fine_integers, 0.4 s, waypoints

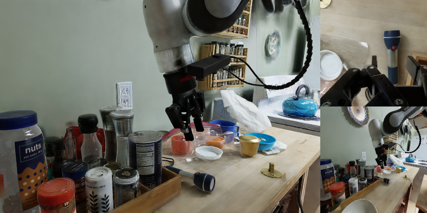R 378 351 153, -17 -23 -96, -16 97 -21, 49. Camera 51 755 324, 74 -65 -20, -66 -75 1
37839,35063,15324,2068,-29305,3301,4919

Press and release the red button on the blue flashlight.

37268,35443,16546,2296,-28928,3000,8780
